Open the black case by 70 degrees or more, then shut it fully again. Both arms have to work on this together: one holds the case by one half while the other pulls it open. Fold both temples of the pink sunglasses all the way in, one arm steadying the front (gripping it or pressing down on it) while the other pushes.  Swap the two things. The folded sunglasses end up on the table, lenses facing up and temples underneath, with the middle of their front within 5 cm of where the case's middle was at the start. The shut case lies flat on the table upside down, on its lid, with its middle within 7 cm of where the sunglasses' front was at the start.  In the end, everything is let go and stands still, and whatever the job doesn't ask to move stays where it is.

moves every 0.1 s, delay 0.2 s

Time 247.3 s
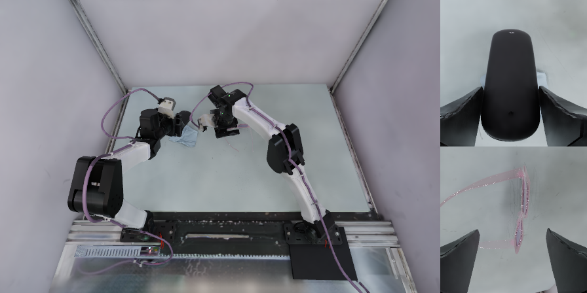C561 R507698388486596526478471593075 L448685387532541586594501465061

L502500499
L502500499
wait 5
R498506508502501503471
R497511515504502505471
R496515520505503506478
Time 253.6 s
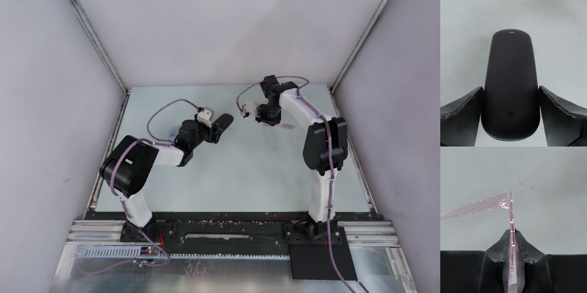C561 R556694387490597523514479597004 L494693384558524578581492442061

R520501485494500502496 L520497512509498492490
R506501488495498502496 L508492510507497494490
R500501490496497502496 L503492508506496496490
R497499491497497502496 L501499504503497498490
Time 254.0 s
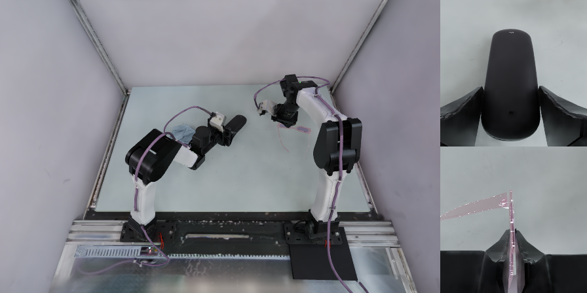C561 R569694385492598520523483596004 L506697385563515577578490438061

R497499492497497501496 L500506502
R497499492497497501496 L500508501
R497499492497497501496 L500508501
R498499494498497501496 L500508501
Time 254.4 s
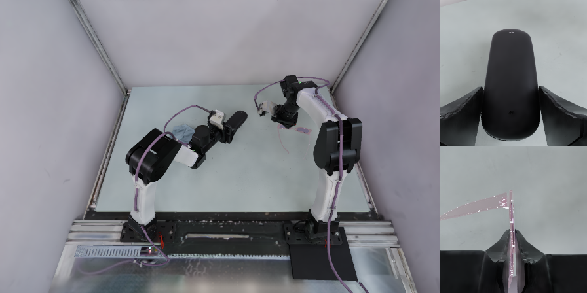C561 R569695384491598518522484596004 L507694387562510578578491439061

R498499496 L500506501
R499499497 L500502501
hold
L500497500
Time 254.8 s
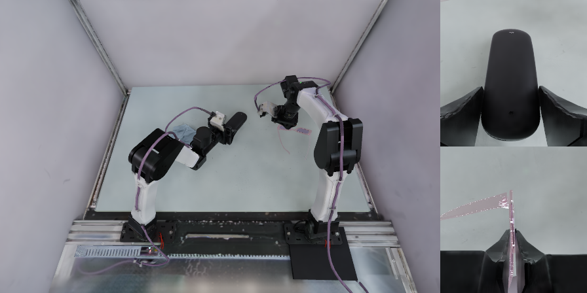C561 R569694383490598517520486597004 L507696387561511579579491440061

hold
hold
hold
L501502500
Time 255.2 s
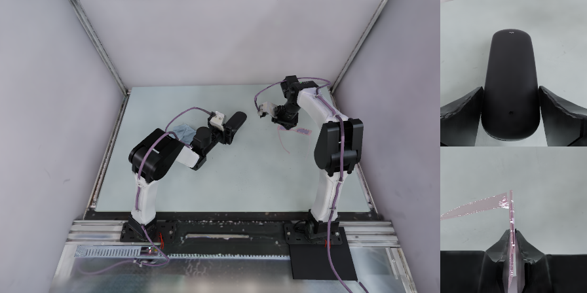C561 R569694382490598516520486597004 L506696387560510579580491440061

L501505500
L501508500
L501511500
L500513499
L500512499
L500511499
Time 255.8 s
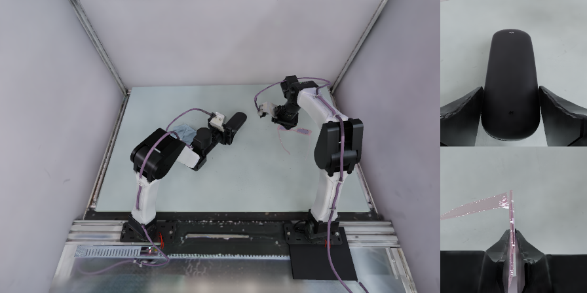C561 R569694382490598516520486597004 L507697387560510579580491440061

L500511499
L500513499
L500513499
L500513499
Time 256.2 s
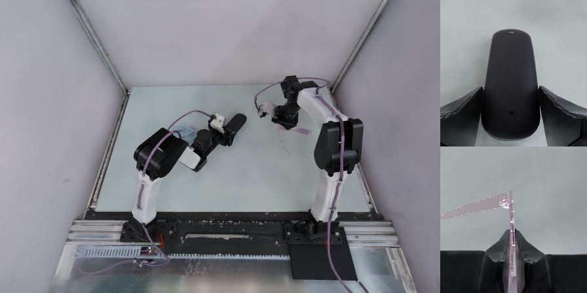C561 R569694382490598516520486597004 L507701387560510579580491440061

L500509499
L500508499
L500508499
L500510499
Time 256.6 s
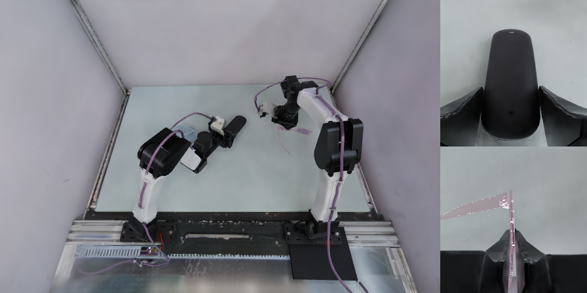C561 R569694382490598516520486597004 L507704387560511579580491440061

L500513499
L500513500
L500512500
L500511500
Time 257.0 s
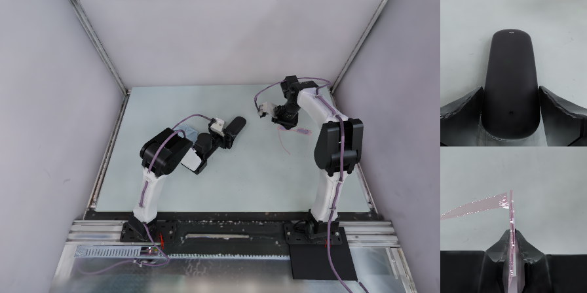C561 R569694382490598516520486597004 L506706387560510579580491440061

L500512499
L500515499
L499517498
L499520498
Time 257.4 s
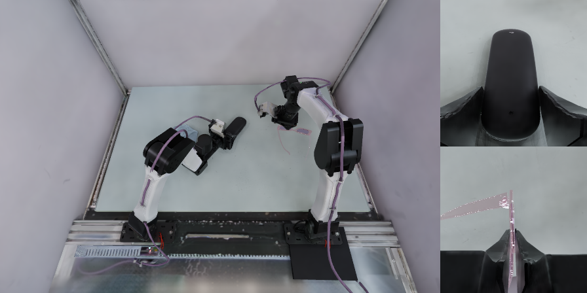C561 R569694382490598516520486597004 L507707387561508579580491440061

L498520497497500502490
L498520497496500503490
L497520496496500504490
L497520496495500504490
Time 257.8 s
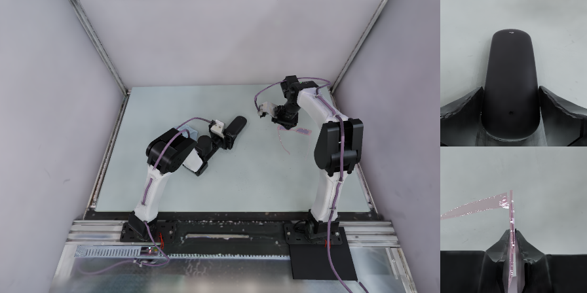C561 R569694382490598516520486597004 L507707388561504579579490440061

L497520496495500504490
L497520496495500504490
L497519496495500504490
L497519496495500504490
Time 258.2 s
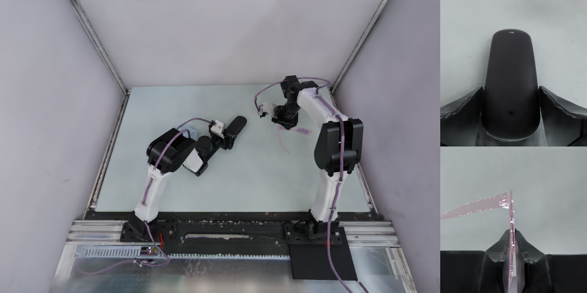C561 R569694382490598516520486597004 L507707388561504579579490440061

L500500500500500500490
hold
hold
hold
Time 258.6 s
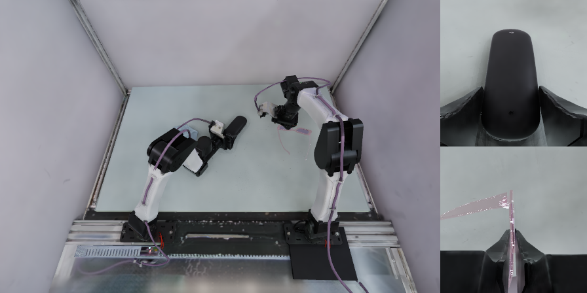C561 R569694382490598516520486597004 L507707388561503579579491440061

L500500500500500500525
L500500500500500500525
L500500500500500500524
L500496500
L501492501
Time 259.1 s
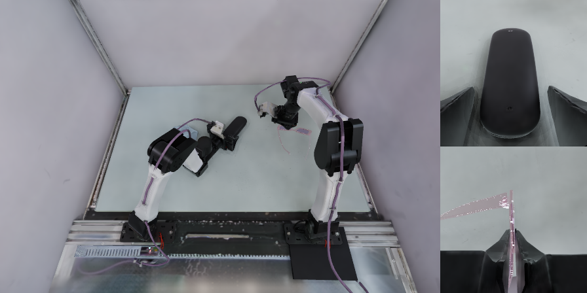C561 R569694382490598516520486597004 L507709388561505579579490440083

L501491501
L501491501
R498501498499504501496 L497480495503501498500
R497502495497507501496 L494469488503502498500
R493502491495514503496 L500472481500509502500
R491503486493519504496 L507477477498516505500
R486502482491525505496 L536491485496530509500
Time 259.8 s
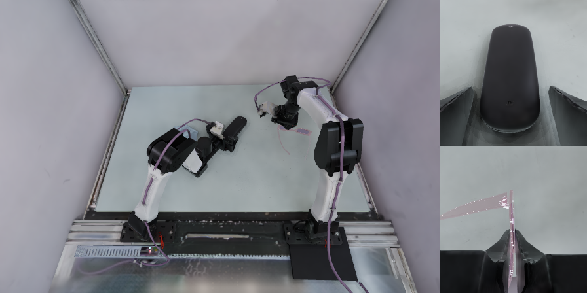C561 R569694382490598516522486596004 L506708386561506579579490440084

R483503480489528505496 L558511492493541514500
R482502480489527506496 L573505499496543514500
R483502483490525506496 L576494500500541511500
R485502487491521505496 L554498477500528508500
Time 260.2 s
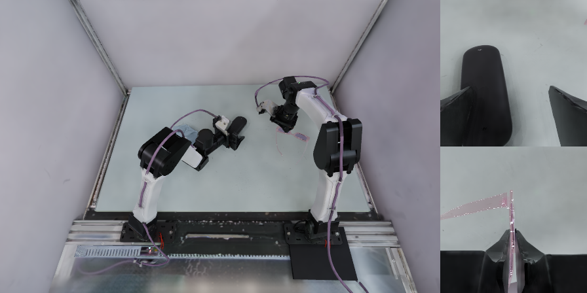C561 R566695378490599513542492590004 L518699385577507563563494423084

R487502490492517505496 L537501458500518506500
R488502493494512504496 L519513451497510506500
R490503494494508504496 L506515459497506505500
R491503495495505503496 L496504479499502503500
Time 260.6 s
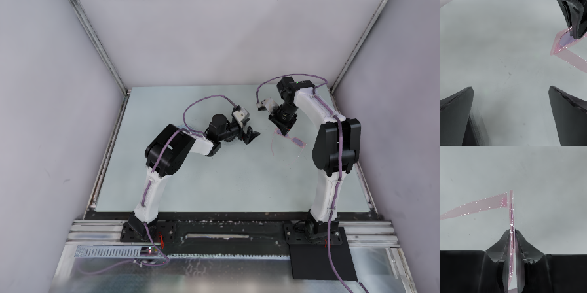C561 R564694375489599510558498581004 L535695383590509542542498409084

R492503496496503502496 L493494493
R493503497496502502496 L493488501
R493503498497501502496 L493487501
R494503498497501502496 L493488501
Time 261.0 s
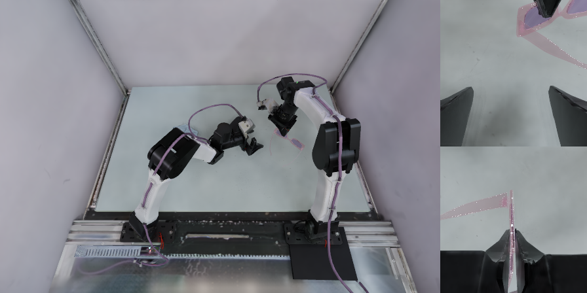C561 R563694374489599510562500578004 L538700374592514537538496407084

R494503499497501502496 L493488501
R495501499 L494490501
R497500499 L495494501
L497501501
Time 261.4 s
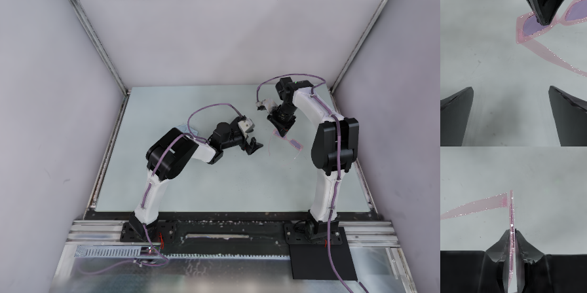C561 R562695374488599507563502578004 L537698374592513537538497407084

L498505500
L500504499
L500504499
L500504500
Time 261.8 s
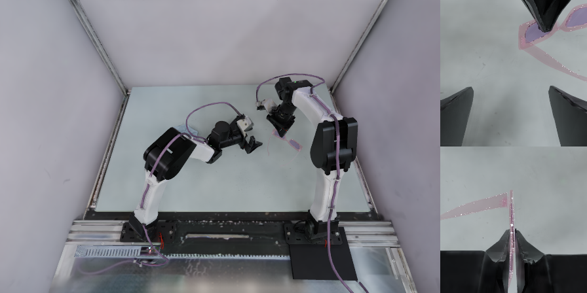C561 R561695373487599506563504577004 L536696375592513538538499408084

L500503500
L500503500
L500503500
L501503500
L500503500
L500502500
L500502500
L500503500
L500502500
L500502500
L500502500
L500502500
L509501493500494499460
L518499486500488499460
L527503474500481499460
L536505461500476499460
L537506466500475499460
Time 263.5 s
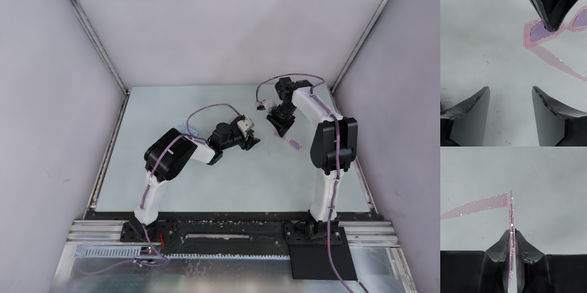C561 R561695373487599506563504577004 L537697374589513544545499410045

L532507480500473500474
L525507508500475500500
L523503530500478499500
L524493539500482498500
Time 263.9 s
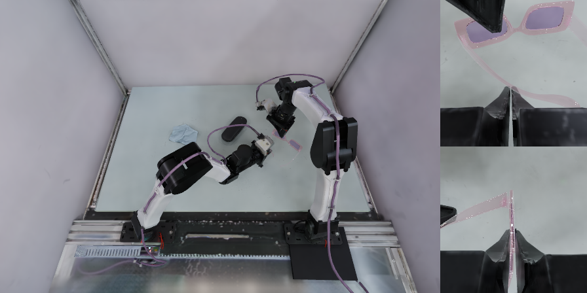C561 R561695373487599506563504577004 L551701358581515557557502418000

L526489536500486497500
L524483527501490497500
L521480519501493496500
L510477499500496496500
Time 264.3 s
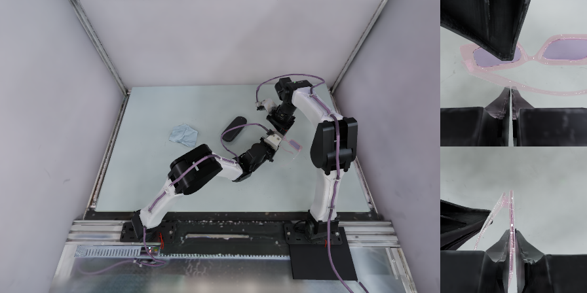C561 R561695373487599506563504577004 L559700368571512570570502429000

L502471484499497495500
R500499498 L487470460497498496500
R500499498 L476469436495499498500
R500499498 L467471421493500500500
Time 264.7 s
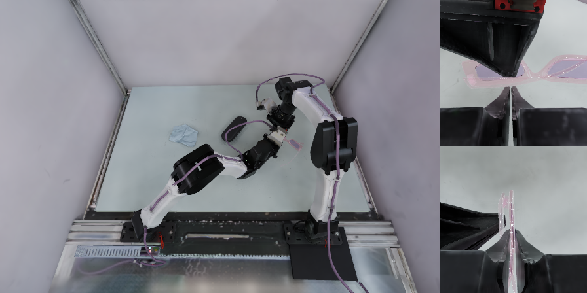C561 R561695374487599507563503577004 L560699370567513573574502432000

L465475418493500501500
L467491424492498504500
L470510430492497508500
L494520440494496508500
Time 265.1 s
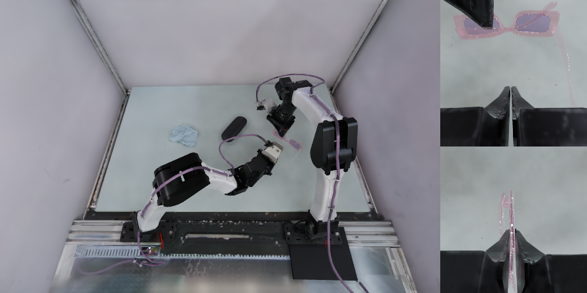C561 R562695374487599507563503577004 L550695346568521570572501430000

L514524447495496508500
L531516472497496505500
L542510496498496503500
L539501529499496500500
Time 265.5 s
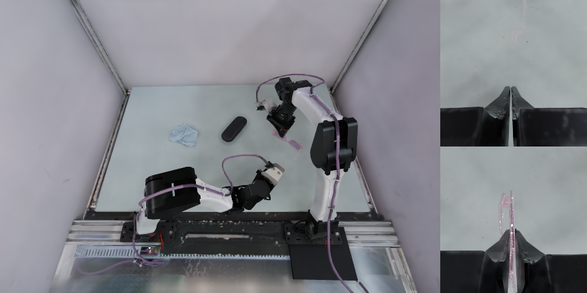C561 R562695373487599506563503577004 L549699326567529568571503429000

L531494550499495498500
L515492559500495498500
L506493558500497499500
L505498547500499500500
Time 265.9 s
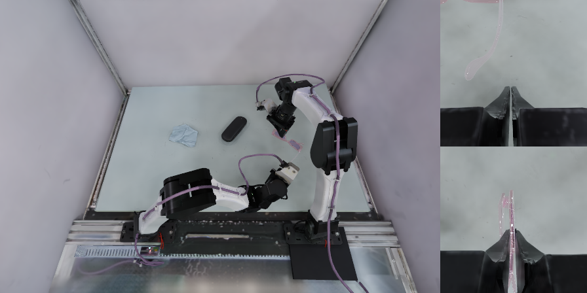C561 R561695373487599506563504577004 L560701332564529571574502433000

L510502539501501501500
L521502533502502500500
L526502530503502500500
L531497529504502499500
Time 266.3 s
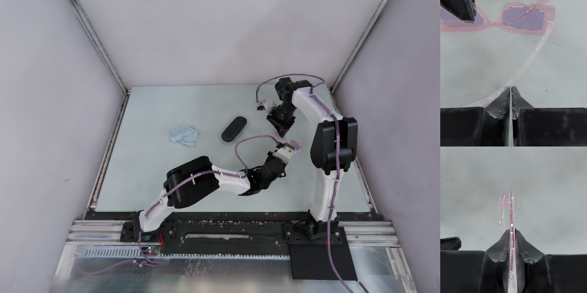C561 R561695373487599506563504577004 L560700350560528575578501438000

L533492528504501498500
L531483523505501496500
L527477518504501495500
L513482504503502497500
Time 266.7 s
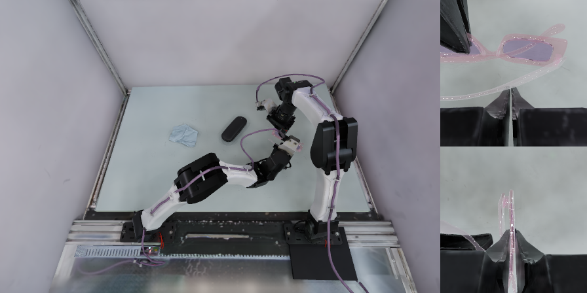C561 R561695373487599506563504577004 L568701359560524577579501438000

L502487494
L500486493502502498500
L500486493502502498500
L503481496502502497500
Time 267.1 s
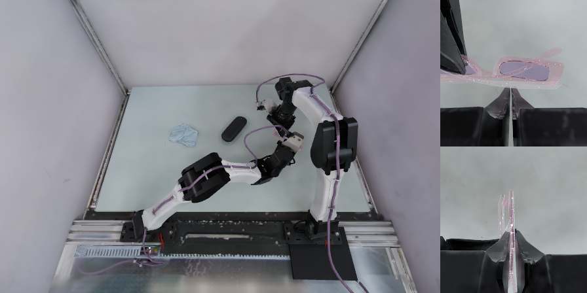C561 R562695373487599506563503578004 L570700362559523577579502439000

L504476497502502496500
L504476497502502496500
L504477497502502496500
L504477497502502496500
L503481498502501496500
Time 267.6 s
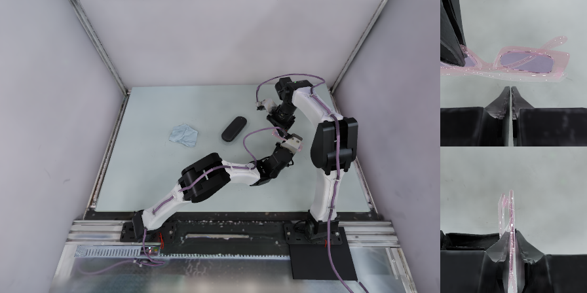C561 R562695373487599506563503577004 L569702361559523577579503439000

L503488499
L502495499
L502496499
L502496499
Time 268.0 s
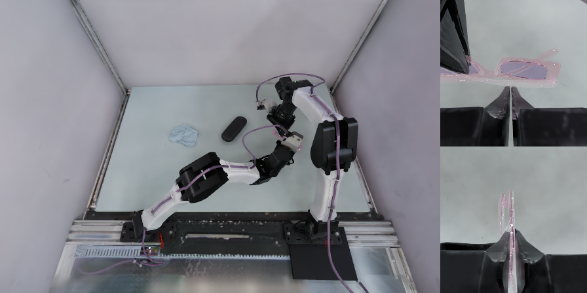C561 R562695374487599507563503577004 L570697361560521577579502438000

L502496499
L502497499
L502497499
L502497500
L502497500
L501498500
L501498500
L501498501
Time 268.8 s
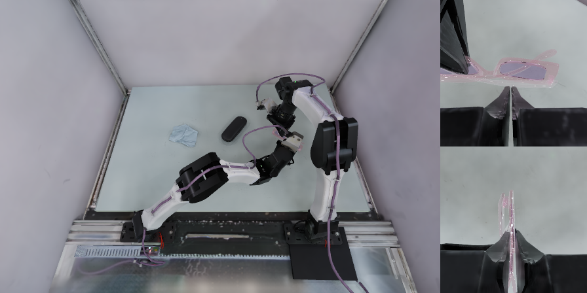C561 R562695374487599507563503577004 L570697361561521577578501438000

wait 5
L493483494501500497540
L486467488503500493540
L461461479502500494540
L441463472501500496540
R501496503511501494496 L420483482497499502540
R501492506522502488496 L411502497495498507531
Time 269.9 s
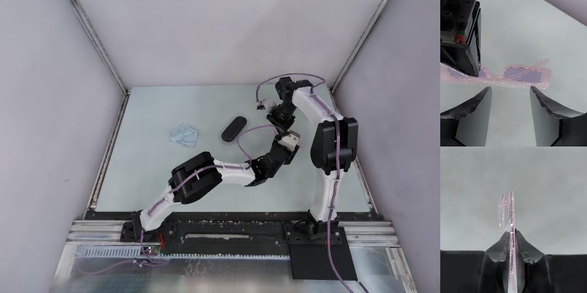C561 R561695374486599507563504577004 L564687357562514577578498437048

R503498497531504481496 L408516511492498511508
R504500495539506476496 L404525520490498514500
R509511492540508473496 L403527518489499515500
R513519492539509471496 L406529510488501516500
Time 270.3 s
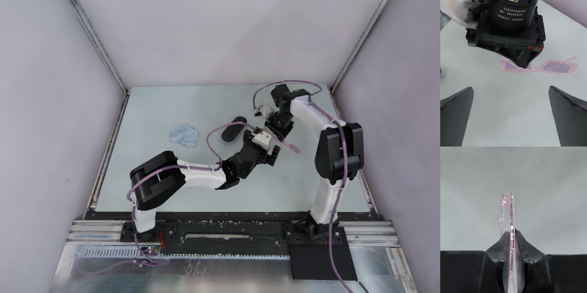C561 R560696367495598517562490578004 L538676355561512578579496439084

R514520500539510470496 L409532504487502517500
R513515505540510469496 L411537502486503518500
R510505514543509468496 L423542499485503518500
R509498518545508468496 L435546496483504518500
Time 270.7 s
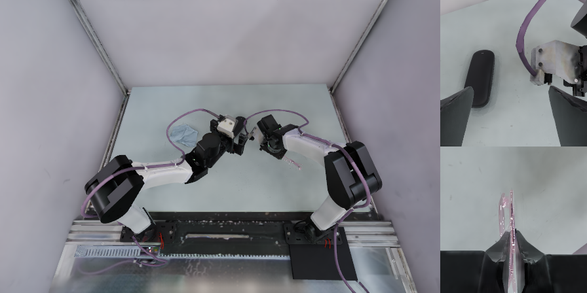C561 R561706354519589541554456572004 L509671363557516581582496443084

R509497517543508469496 L457548492483504516500
R512499512539508470496 L471550489483505515500
R513496509530507477496 L484551487485504513500
R513498504521506483496 L490549487486503512500
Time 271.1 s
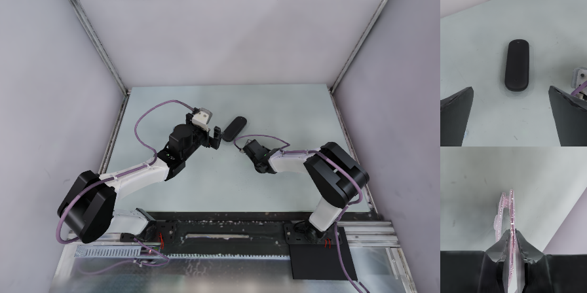C561 R561711354540564566536423553004 L489669367554521582583499445084

R511497502513505489496 L491545489487502510500
R509496502509504492496 L491541491488501509500
R509496502506504494496 L492540491488501509500
R508497501505503494496 L491540492488500509500
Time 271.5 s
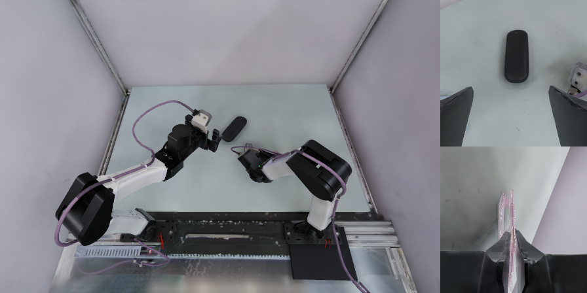C561 R562711355549546574526411537004 L488672365556525579581500442084

R508497501505503494496 L492537492489500508500
R508497501505503494496 L494530494491500506500
R508497501504503494496 L496522496493500505500
R506497500503503495496 L499512498496500503500
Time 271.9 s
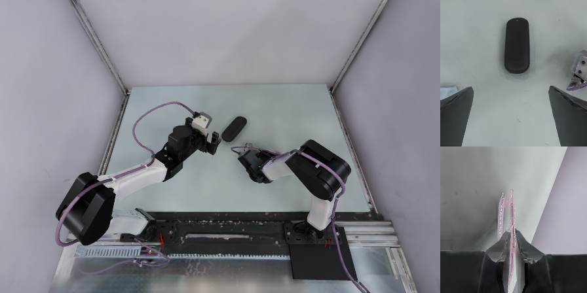C561 R562711356550544575526410535004 L487677363555531577581501442084

R504496500502502497496 L500503500
R502496500 L501498501
R501497500 L501495502
R500498500 L501495502
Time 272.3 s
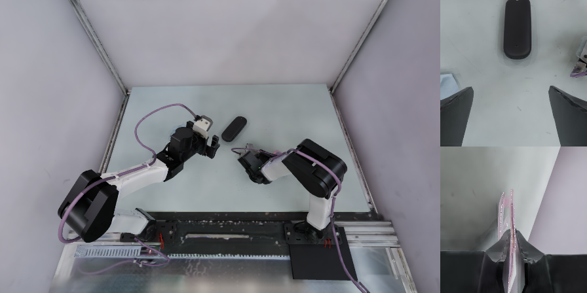C561 R563711356553540575523408533004 L486683362554538575581501442084

L502495502
L501495502
L501495502
L501495502
